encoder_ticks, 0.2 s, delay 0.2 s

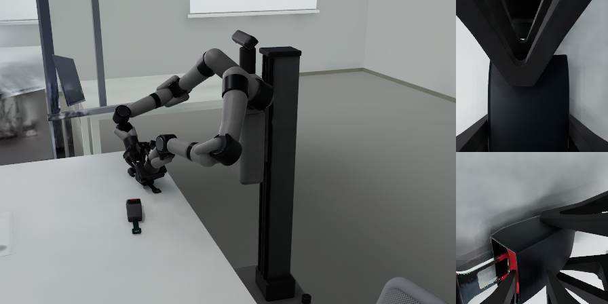R joints -38 44 -43 -91 -79 -74 -3, 428 -90 41, -18 63 -76, -22 72 65, 20. L joints -32 42 -61 -122 29 45 -13, 412 -49 19, 19 -62 -76, -96 -30 1, 48. Torso joints 520. Base. Camera 610 1873 825, -25 -91 -34, -97 26 0
1618,2550,1560,1012,1147,1202,2012,20,1689,2528,1355,662,2382,2555,1895,48,520,0,0,2048

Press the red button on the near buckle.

1602,2558,1570,1037,1173,1167,2041,20,1689,2528,1355,662,2382,2554,1894,5,520,0,0,2048
